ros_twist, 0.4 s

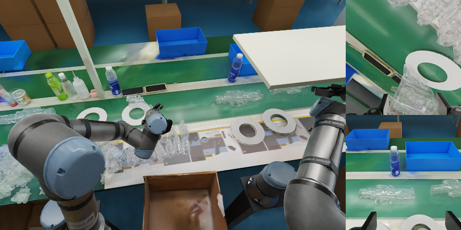R 260 -660 429, 84 0 -54, 0 -100 1, 88. L 452 63 176, 77 8 -64, -48 74 -48, 65. Camera -221 47 960, 63 -10 -77, -16 -99 0

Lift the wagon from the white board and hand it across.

right_twist: {linear: {x: 0.000, y: 0.000, z: 0.000}, angular: {x: 0.00, y: 0.00, z: 0.00}}
right_gripper: {position: 0.088}
left_twist: {linear: {x: 0.014, y: -0.045, z: -0.014}, angular: {x: 0.35, y: -0.24, z: -0.19}}
left_gripper: {position: 0.025}
